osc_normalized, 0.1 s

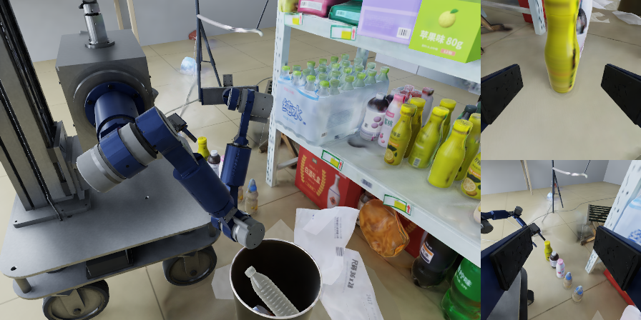R 334 45 595, 27 90 -34, 96 -29 1, 65. L 291 516 149, 50 -70 -50, -81 -58 0, 86. Camera 6 -865 998, 31 76 -56, 93 -38 0

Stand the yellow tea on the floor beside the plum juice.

done
